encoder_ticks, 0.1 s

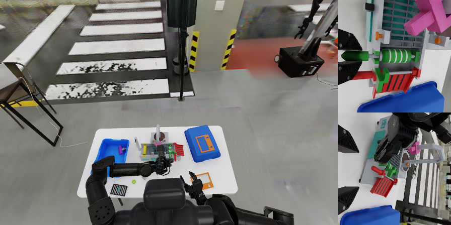R joints 37 -73 28 -149 -37 -1 -45, 290 -139 194, 85 31 -43, 35 -94 1, 57. L joints -70 32 -100 -113 123 -9 63, 432 -41 117, 50 -25 -83, -3 -96 27, 18. Camera -77 -35 1304, 64 -1 -77, -5 -100 -2
2466,1222,2365,355,1622,2037,1539,57,1255,2415,910,757,3444,1951,2763,18

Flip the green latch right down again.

2466,1222,2365,355,1622,2037,1539,57,1260,2412,907,766,3441,1951,2756,0
